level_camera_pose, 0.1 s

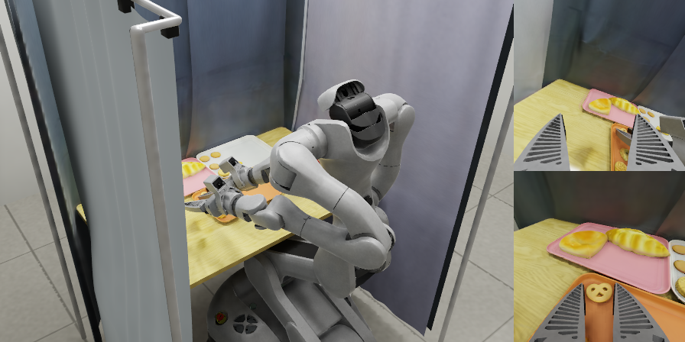R -193 1213 1622, -75 57 34, 42 0 91, 50. L -196 1051 1411, -61 34 72, 65 -31 69, 119. Camera 1235, 0 56 83, 100 0 0
R452803655425557534542500591050 L451763603439534572565469569119

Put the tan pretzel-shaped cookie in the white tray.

R452804655425557534542500591045
